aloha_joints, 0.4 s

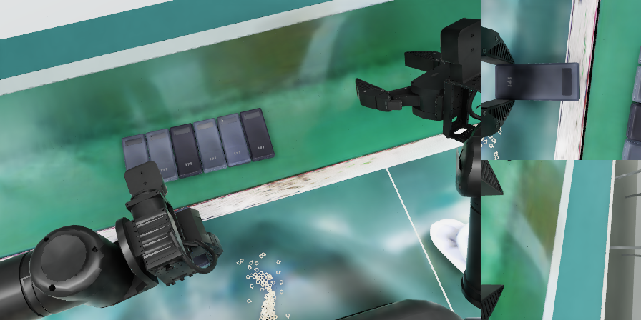R joints 5 -13 -21 -138 12 74 49, 479 -345 122, 77 21 -60, 25 -97 -2, 108. L joints -60 48 -87 -135 153 -5 90, 246 68 37, -12 -2 -99, 13 -99 0, 47. Camera 150 12 743, 34 -10 -93, -28 -96 0
[-1.040, 0.838, -1.512, -2.350, 2.666, -0.084, 1.568, 0.43, 0.079, -0.231, -0.370, -2.408, 0.211, 1.295, 0.849, 1.00]

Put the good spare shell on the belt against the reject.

[-1.169, 0.656, -1.603, -2.204, 2.756, -0.082, 1.536, 0.28, 0.079, -0.231, -0.370, -2.408, 0.211, 1.295, 0.849, 1.00]
